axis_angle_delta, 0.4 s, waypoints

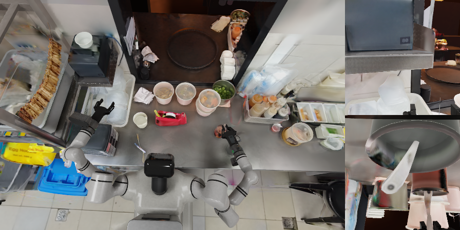R 358 -365 138, 92 24 -31, -28 96 -8, 15. L 429 323 264, 94 -26 -23, -26 -97 2, 62. Camera -35 -42 1185, 40 0 -92, 3 -100 2

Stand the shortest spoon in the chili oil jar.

right position: -0.1 0.2 -2.5; rotation: 0.97 0.14 0.22 0.6; gripper: 0.0
